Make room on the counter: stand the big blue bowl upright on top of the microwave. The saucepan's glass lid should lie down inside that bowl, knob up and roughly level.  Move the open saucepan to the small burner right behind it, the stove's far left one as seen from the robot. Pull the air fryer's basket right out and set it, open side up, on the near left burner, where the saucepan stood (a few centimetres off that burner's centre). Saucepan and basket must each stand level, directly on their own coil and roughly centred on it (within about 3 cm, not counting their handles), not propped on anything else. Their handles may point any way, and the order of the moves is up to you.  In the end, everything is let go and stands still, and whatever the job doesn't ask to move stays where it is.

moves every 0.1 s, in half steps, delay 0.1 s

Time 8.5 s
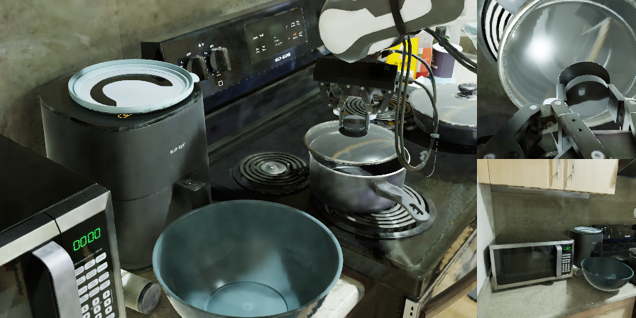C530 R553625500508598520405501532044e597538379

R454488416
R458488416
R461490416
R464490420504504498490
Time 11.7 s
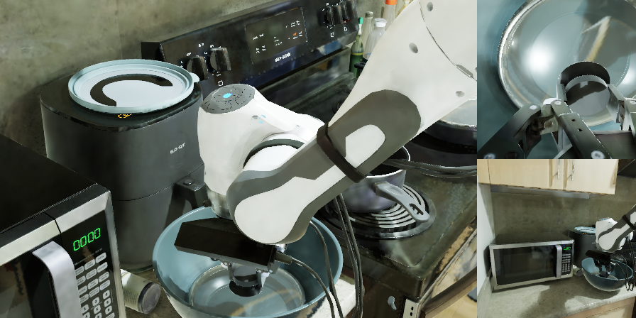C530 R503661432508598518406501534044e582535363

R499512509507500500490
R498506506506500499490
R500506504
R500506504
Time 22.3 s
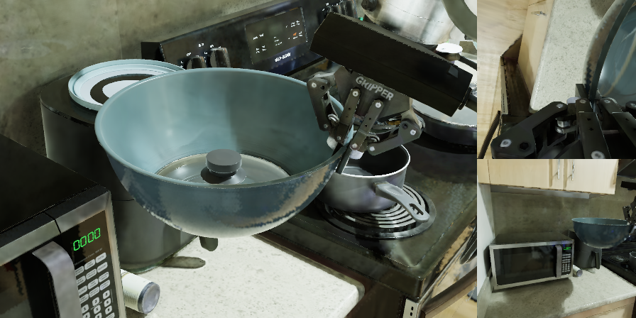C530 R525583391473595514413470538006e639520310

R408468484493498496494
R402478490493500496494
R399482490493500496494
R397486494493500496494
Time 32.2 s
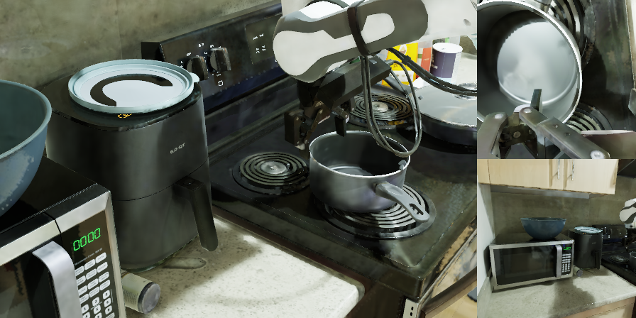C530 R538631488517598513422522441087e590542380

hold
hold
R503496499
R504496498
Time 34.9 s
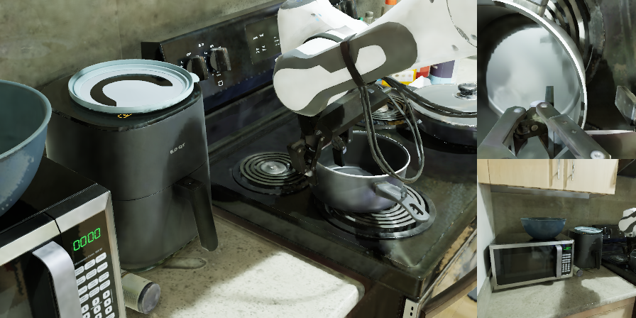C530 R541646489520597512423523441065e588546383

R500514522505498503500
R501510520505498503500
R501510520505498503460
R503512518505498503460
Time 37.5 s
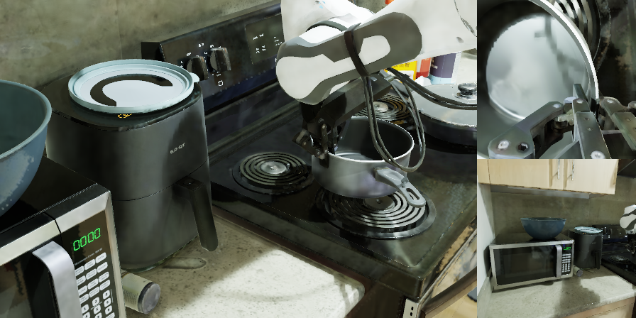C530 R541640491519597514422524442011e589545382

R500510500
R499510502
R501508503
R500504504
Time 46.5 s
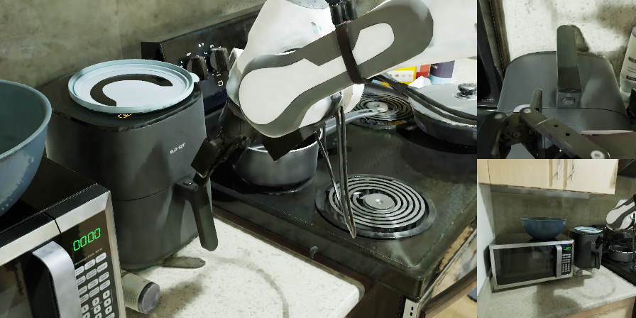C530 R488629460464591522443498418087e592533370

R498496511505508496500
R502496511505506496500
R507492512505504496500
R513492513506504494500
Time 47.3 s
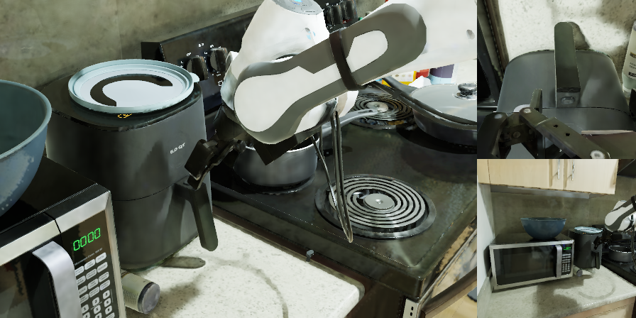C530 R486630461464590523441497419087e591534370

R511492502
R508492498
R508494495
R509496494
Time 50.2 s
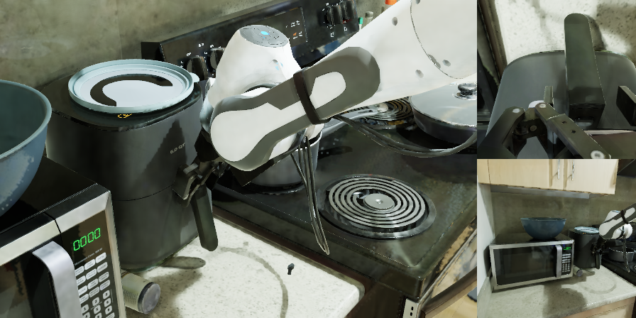C530 R479644469467591524440500420061e582547379

R481512519503500502460
R484514518503500502460
R483512515503500502464
R488508507502500501466e494512506
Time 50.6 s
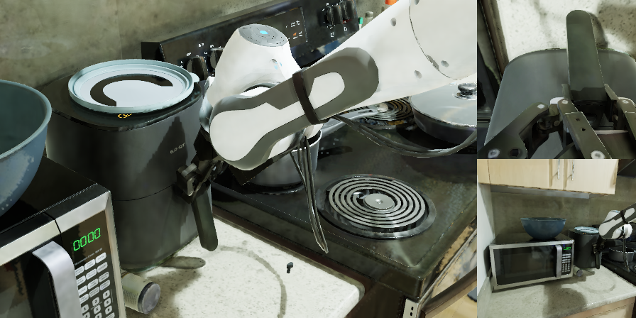C530 R479644470468591525440500420033e582547379

R492504505502500501466
R507504493502500501466
R522502483
R546502465
R568504446
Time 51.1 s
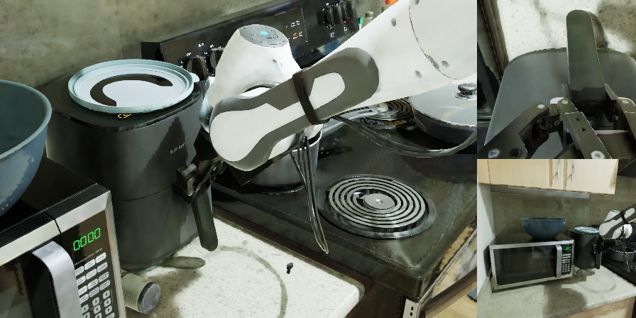C530 R479644469467591525440500420033e582546378

R589502431
R607500419
R614498411
R616496408
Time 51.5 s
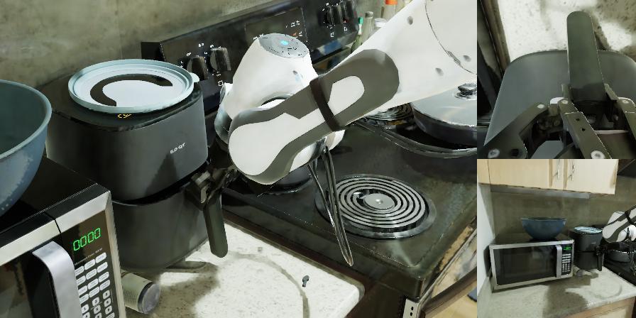C530 R484645466466590527439501421034e585542376

R616496408
R615494410
R614492411
R610488414
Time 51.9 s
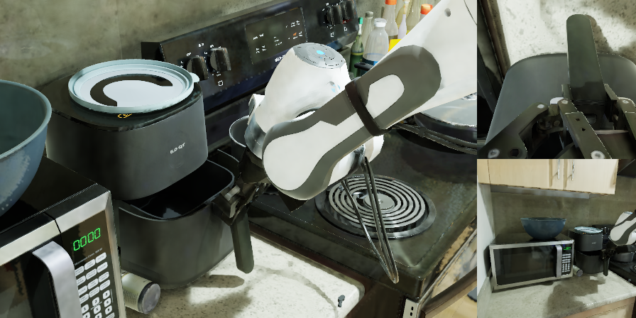C530 R498646455467591526439500421034e593533369

R607484414
R605480418
R601476420
R598472420
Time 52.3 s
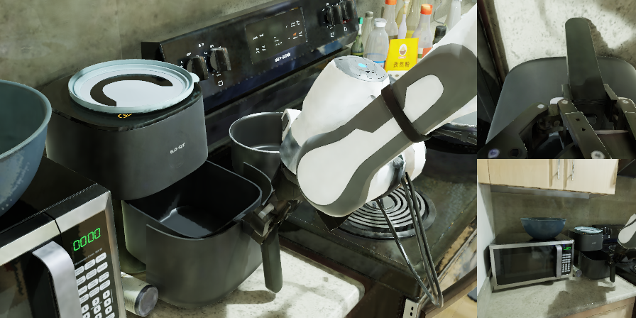C530 R511648444468592523439499421034e599527362

R596470424505498503490
R597470427508498503490
R583476441509498501490
R567484458509498501490
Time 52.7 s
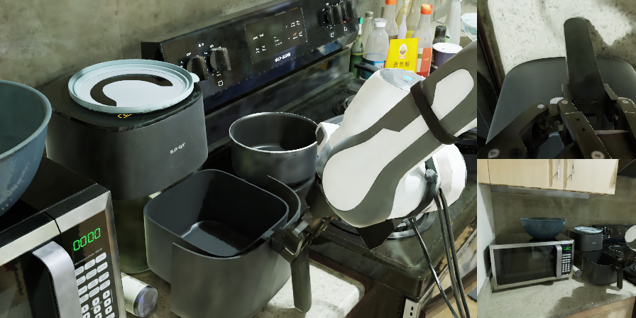C530 R522649434467592522440497420034e604522354

R547488475509500501490
R536502485507498500490
R529504492507498500490
R525506495507498497490
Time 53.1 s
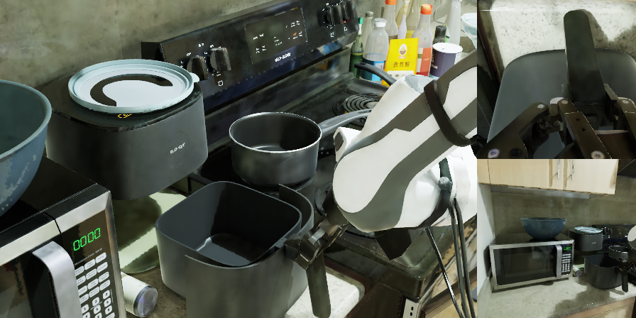C530 R526648430466591524439498421034e605520349

R525506495505498496490
R525508495505498496490
R525506495504498498540
R525506495504498498540
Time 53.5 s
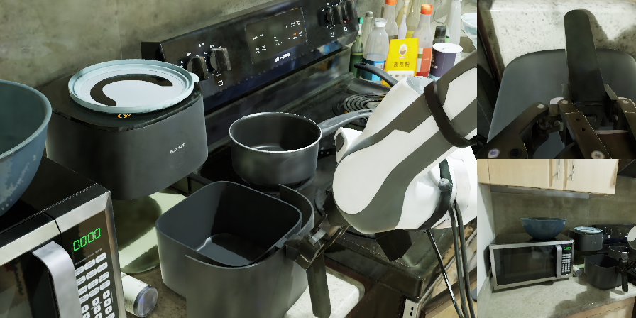C530 R526648430466591524439498421033e605520349

R526502493504498498540
R526496493504498498540
R531452484504498498535
R538408474504498500525
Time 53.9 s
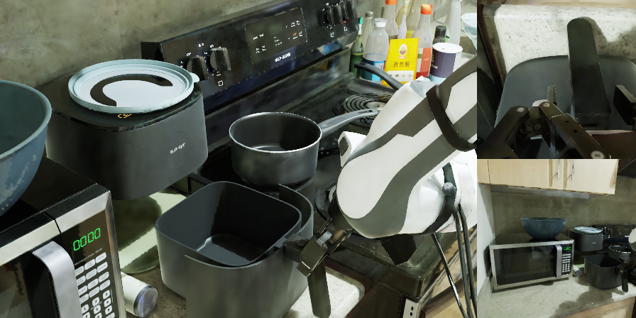C530 R528650430466591524439499421061e606520349

R504394464500496496516
R470392455496494491506
R439428458495496490500
R421464471493496488500
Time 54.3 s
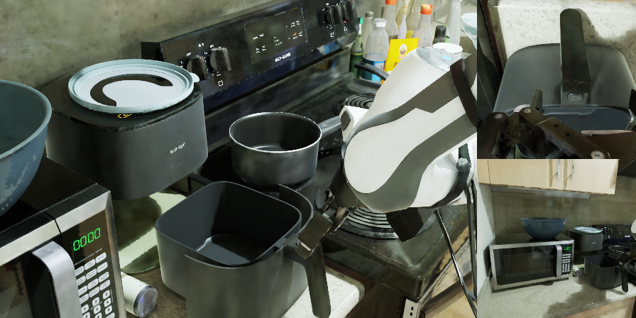C530 R526637426467591524441500419087e609517338

R414494483490498489500
R437506498491500492500
R430514505490500494500
R422514507490498494500
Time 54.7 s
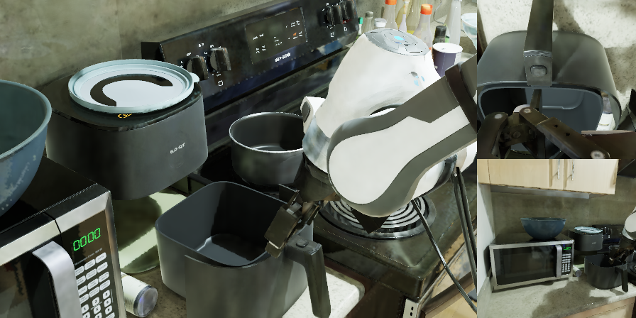C530 R516634422472593522443502418087e608518339

R412514503489498491500
R423510501490498494500
R428508501492500495500
R436508500492500495500
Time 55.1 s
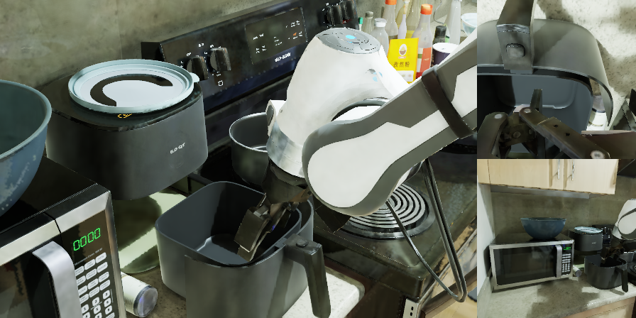C530 R507635422474595520444502417087e605519347

R442506498492500495500
R449504498493500496500
R457504501493500496500
R466502502496500495500
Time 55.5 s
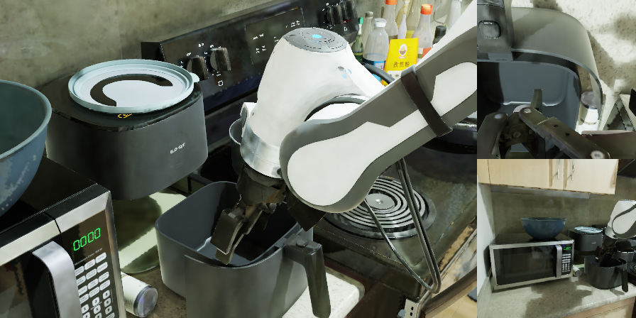C530 R498636421476596517444501417087e602522353

R470502502496500495500
R473502502496500495500
R473502502496500495500
R475502503496500495500
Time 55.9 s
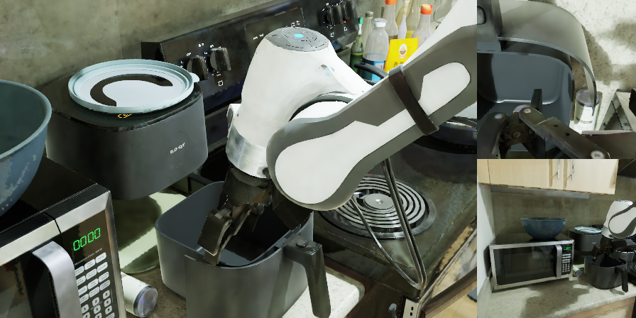C530 R495637421477596516445500417087e600523356

R479502503
R486500503
R491500504
R495500504
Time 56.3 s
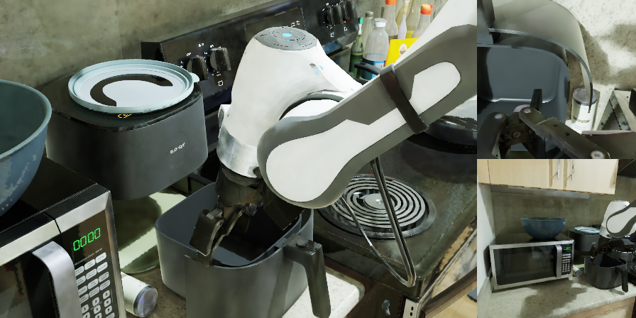C530 R492637421477596515445500416087e599524358

R496498502
hold
R496498502
hold
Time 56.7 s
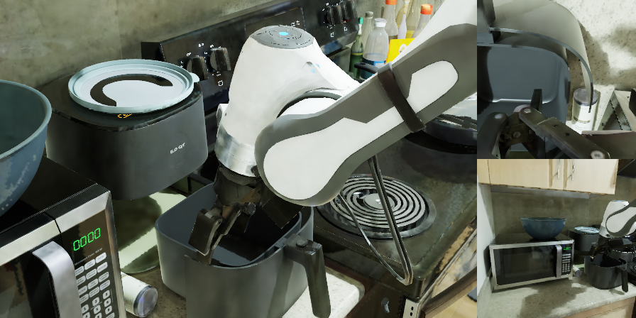C530 R492637421478597514445500416087e599525358

hold
hold
hold
hold
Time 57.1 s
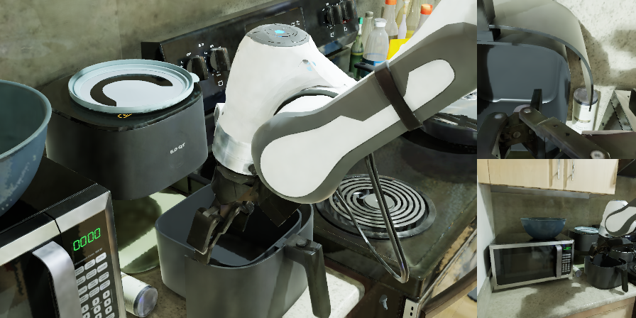C530 R492637421479597514445500417087e598525359

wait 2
R494518501
R487536506
R480554509
R474564512
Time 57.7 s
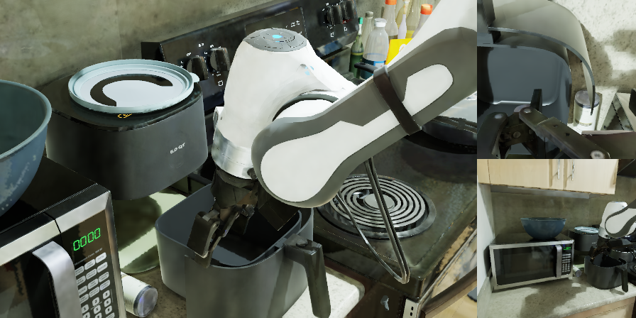C530 R492639421480597514445501417087e597526360

R470568514
R469568516
R474550512501500506500
R477534509501500506500
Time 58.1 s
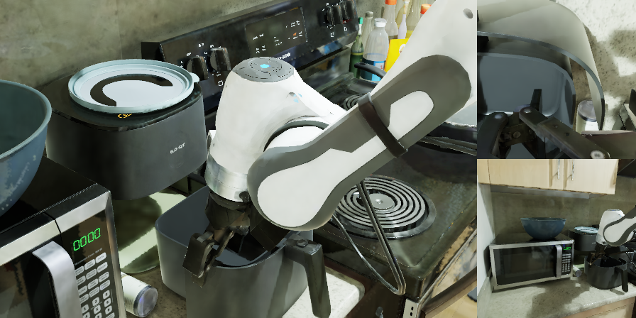C530 R490649423481597514445501417087e594530365

R480514506501500506500
R483504504501500506500
R486498503501500506460
R491498504501500506460
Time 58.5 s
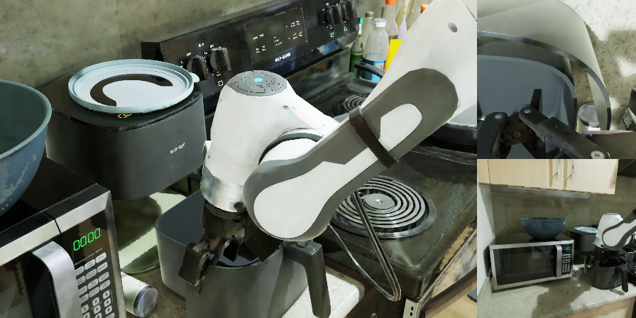C530 R488653423481597514445501417085e592532368

R492500502501500506460
R492500502501500506460
R494502501501500506460
R497502501501500503460
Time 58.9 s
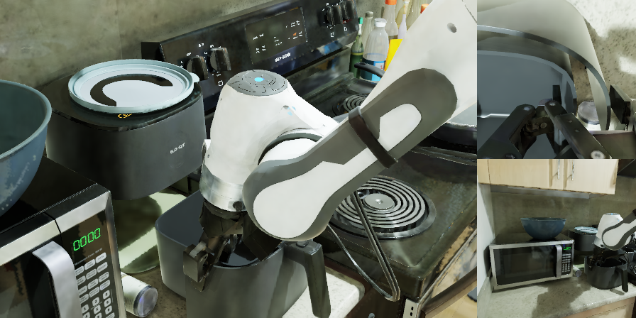C530 R487652424480597514445501417048e591533368

R501502498501500503460
R502502497500498500465
R502494497503498499465
R505486496505498496465
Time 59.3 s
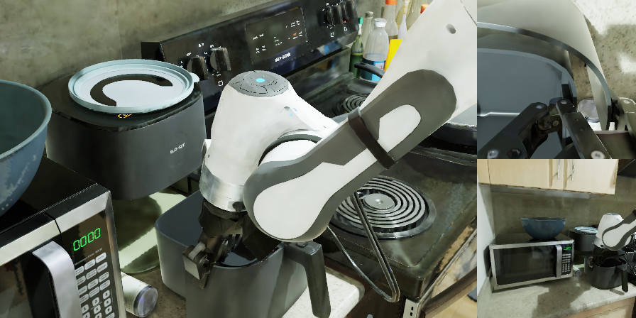C530 R487652424479597514445500417035e591533368

R510466492
R515446488
R522422483
R530400479
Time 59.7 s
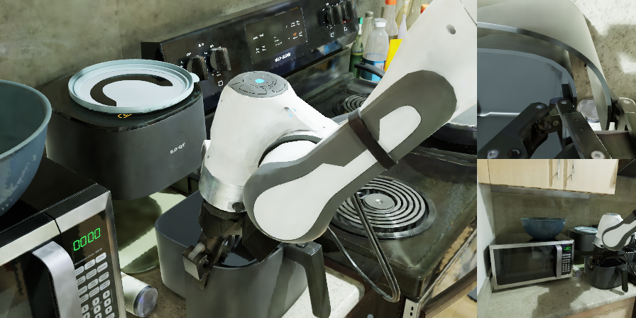C530 R487652424479597514445500417035e592532368

R536378478
R543364480507498497490
R540380490508496495490
R537404495508496495490
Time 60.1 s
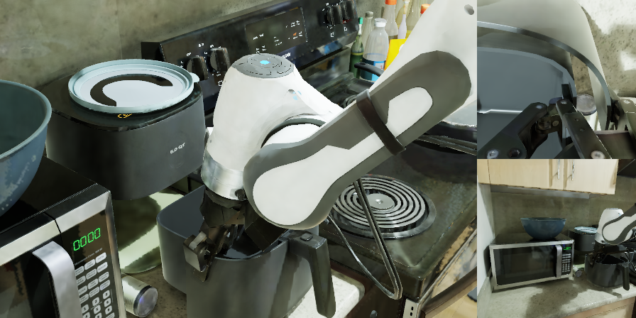C530 R488644420479597513443499418035e594529363

R530430498508496495490
R524446499505496496490
R519450500504494498490
R515448502504494498490
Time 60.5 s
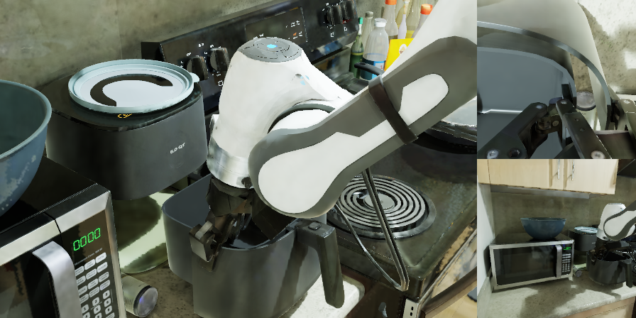C530 R490641419480597514443500418035e596526359

R513448506506496499490
R510454504507498500490
R506468502
R503484499
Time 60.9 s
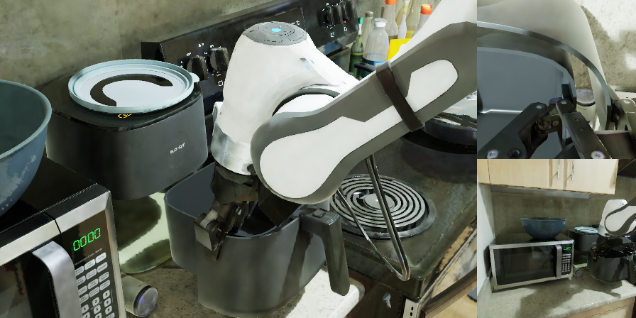C530 R492635420480597516445502417035e598524357

hold
R497508501
R495510504
R494506506
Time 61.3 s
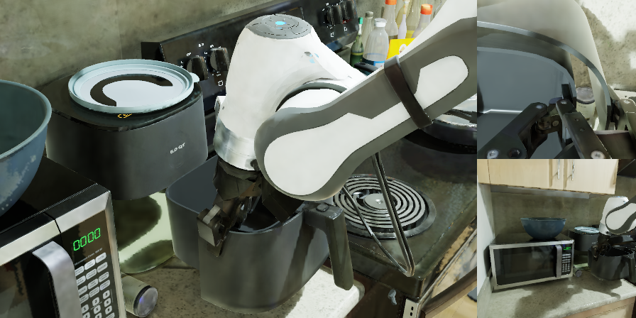C530 R493633419481597517445504417035e599523354

R491504506
R490504505
R490502505
R488502504
